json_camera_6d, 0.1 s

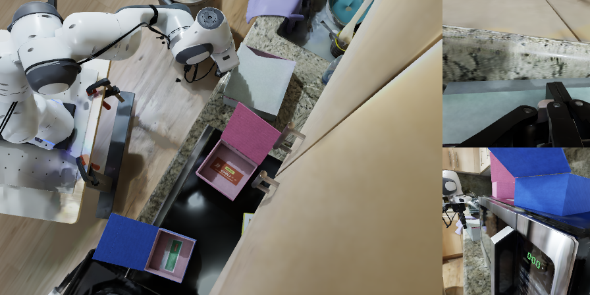R 24 -269 1517, 16 23 96, 37 -92 16, 0. Camera 1517, 0 -17 -99
{"arm": {"position": [0.024, -0.269, 1.517], "rotation": [-0.915, -0.331, 0.231, 0.371, -0.915, 0.157], "gripper": 0.000}}

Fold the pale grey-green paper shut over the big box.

{"arm": {"position": [0.022, -0.268, 1.515], "rotation": [-0.915, -0.332, 0.230, 0.371, -0.915, 0.158], "gripper": 0.000}}
